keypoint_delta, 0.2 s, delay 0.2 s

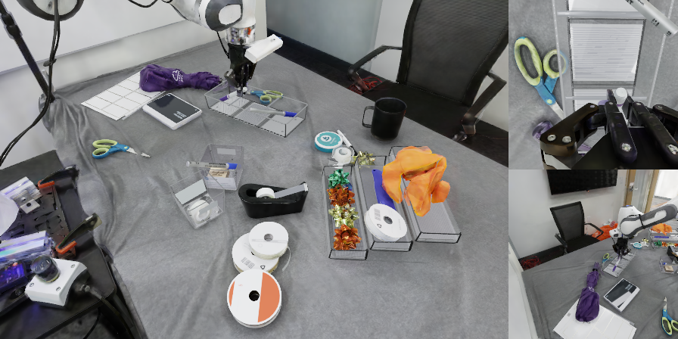R -77 533 962, -7 100 3, -61 -2 -79, 15. Camera 612, -5 67 74, 100 7 0

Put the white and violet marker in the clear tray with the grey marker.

R506507507495499491513500514
